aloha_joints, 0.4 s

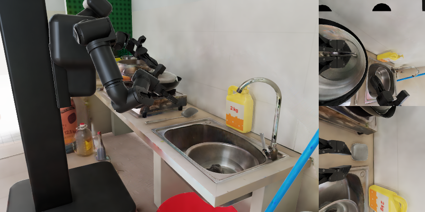R joints -15 -28 45 -121 -64 34 -67, 473 -62 304, 79 4 -62, 5 -100 0, 31. L joints -42 85 -46 -113 47 15 -37, 490 237 464, 48 -65 -59, -88 -38 -29, 8. Camera -194 -1249 709, 41 86 -30, 90 -43 0
[-0.734, 1.484, -0.796, -1.979, 0.825, 0.263, -0.644, 0.07, -0.268, -0.497, 0.787, -2.111, -1.117, 0.593, -1.168, 0.29]

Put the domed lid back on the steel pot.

[-0.774, 1.495, -0.755, -2.037, 0.845, 0.358, -0.651, 0.00, -0.268, -0.497, 0.787, -2.111, -1.117, 0.593, -1.168, 0.30]
